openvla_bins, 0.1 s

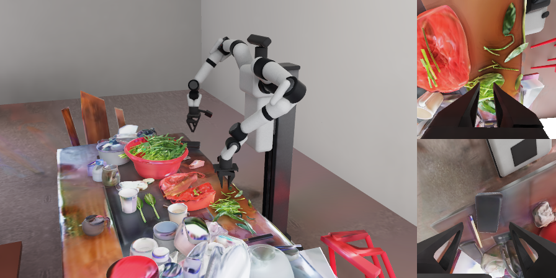R -86 -65 2341, 0 94 35, -10 35 -93, 89. L 72 202 1723, -1 94 34, 99 -3 12, 26. Camera 860, 0 -94 -34

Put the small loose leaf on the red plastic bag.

128 128 128 128 128 128 254 146 134 123 127 132 130 74
